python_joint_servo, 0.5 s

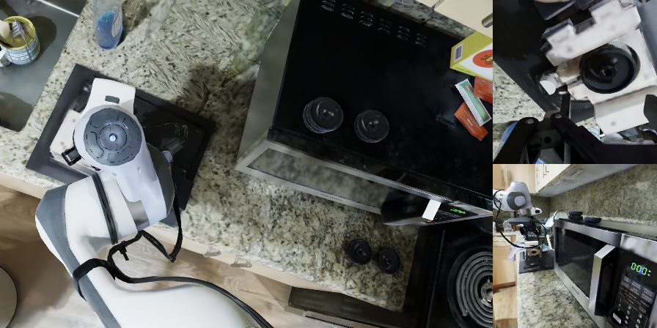R joints 14 27 8 -96 -5 140 -11, 698 270 132, 28 11 -95, -58 81 -7, 73. Camera 452 208 1006, 21 -25 -95, -5 -97 24
arm.servo_j([0.241, 0.469, 0.144, -1.671, -0.085, 2.447, -0.190])
arm.gripper.move(0.073)

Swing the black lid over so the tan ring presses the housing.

arm.servo_j([0.457, 0.140, -0.013, -2.148, -0.814, 2.564, 0.195])
